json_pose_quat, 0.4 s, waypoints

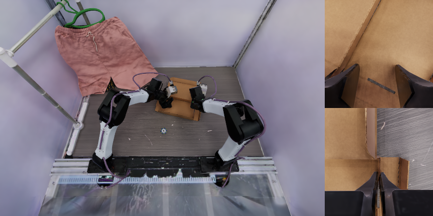R 376 -223 27, 64 -18 -75, -25 -97 2, 1. L 404 -52 21, 16 -78 -60, -98 -22 2, 55. Camera -116 -7 855, 49 1 -87, -1 -100 -1
{"right": {"position": [0.376, -0.223, 0.027], "rotation": [0.053, 0.928, -0.117, 0.349], "gripper": 0.001}, "left": {"position": [0.404, -0.052, 0.021], "rotation": [0.284, 0.702, -0.557, 0.341], "gripper": 0.055}}

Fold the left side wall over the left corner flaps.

{"right": {"position": [0.376, -0.221, 0.029], "rotation": [0.049, 0.932, -0.122, 0.337], "gripper": 0.000}, "left": {"position": [0.391, -0.049, 0.009], "rotation": [0.295, 0.713, -0.553, 0.313]}}
